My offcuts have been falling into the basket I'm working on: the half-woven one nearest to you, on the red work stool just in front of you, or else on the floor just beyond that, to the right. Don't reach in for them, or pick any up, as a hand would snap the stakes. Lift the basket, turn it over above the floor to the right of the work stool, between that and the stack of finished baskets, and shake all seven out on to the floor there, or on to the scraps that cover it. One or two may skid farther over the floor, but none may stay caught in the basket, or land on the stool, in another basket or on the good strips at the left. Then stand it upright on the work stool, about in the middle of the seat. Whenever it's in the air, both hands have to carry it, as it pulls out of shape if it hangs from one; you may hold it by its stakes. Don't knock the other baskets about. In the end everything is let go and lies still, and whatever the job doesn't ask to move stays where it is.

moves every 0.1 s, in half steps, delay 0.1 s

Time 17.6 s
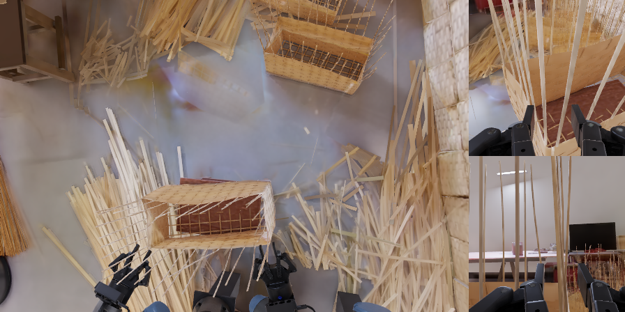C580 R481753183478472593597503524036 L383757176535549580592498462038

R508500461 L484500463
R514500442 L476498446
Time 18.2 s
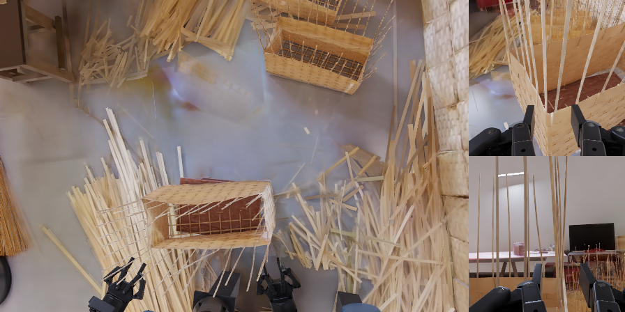C580 R484753171478471593597503524038 L378757165535548580592498461038

R501500488 L495498490
hold
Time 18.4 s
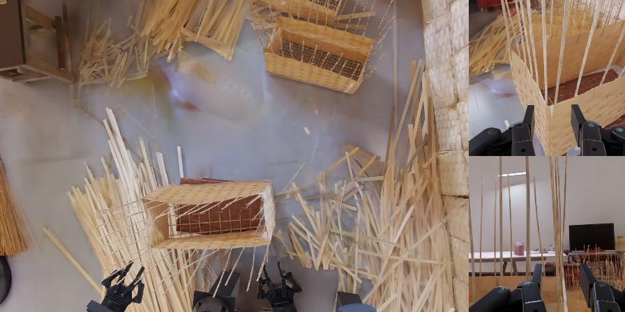C580 R484753169478471593597503524038 L377757163535548580592498462038

hold
hold
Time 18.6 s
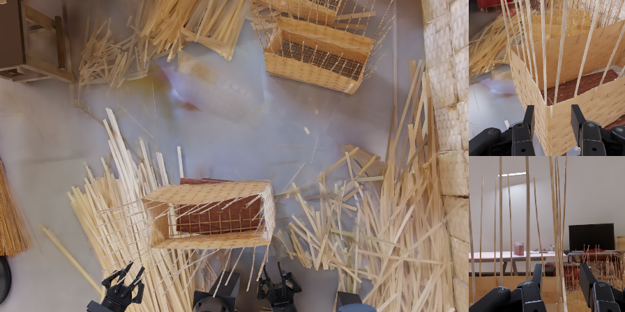C580 R485752169478471593597502524038 L377757163535548580592498462038

hold
hold
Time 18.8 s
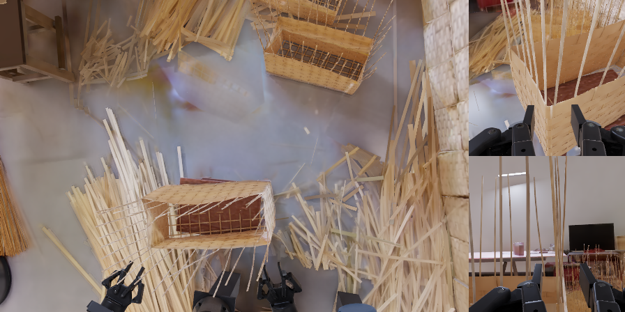C580 R485752169478471593597502524038 L377757163535548580592498462038

hold
hold
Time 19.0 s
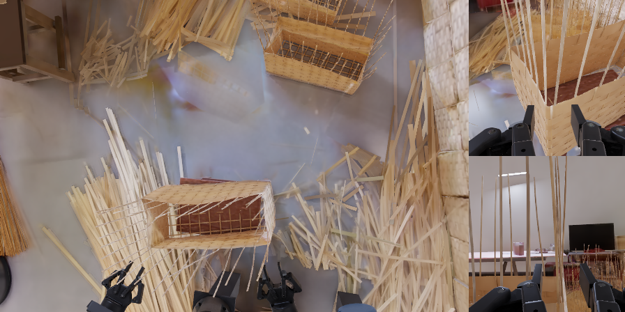C580 R484753169478471593597502524038 L377757163535548580592498461038

hold
hold
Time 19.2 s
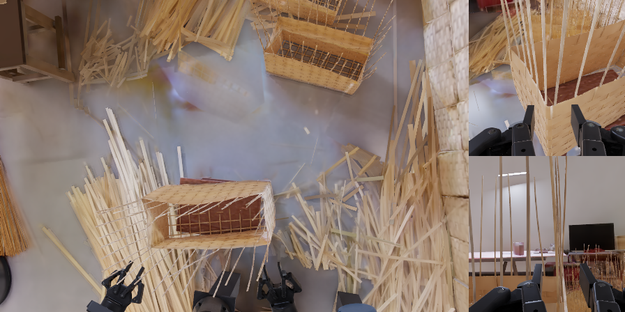C580 R484753169478471593597502524038 L377757163535548580592498461038

hold
hold
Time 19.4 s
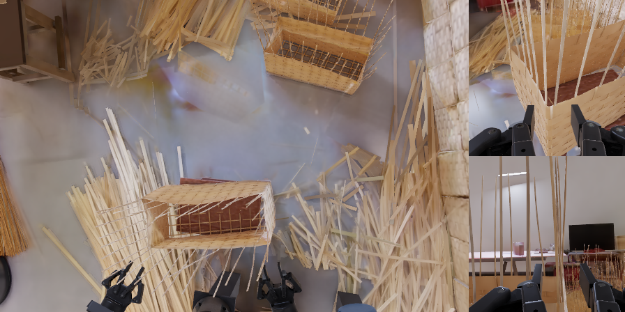C580 R484753169478471593597502524038 L377757163535548580592498461038

hold
hold
